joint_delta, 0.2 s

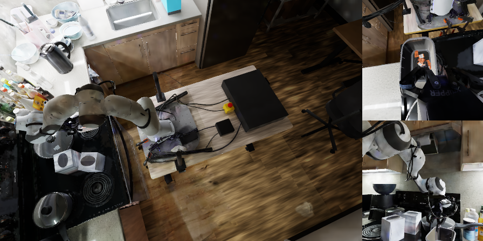R joints -4 30 -12 -94 -4 89 -5, 483 -171 99, -60 -1 -80, 12 99 -11, 36. Camera -43 474 1254, -13 -36 -93, -94 35 0

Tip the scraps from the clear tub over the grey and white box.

R499484499458513538520499
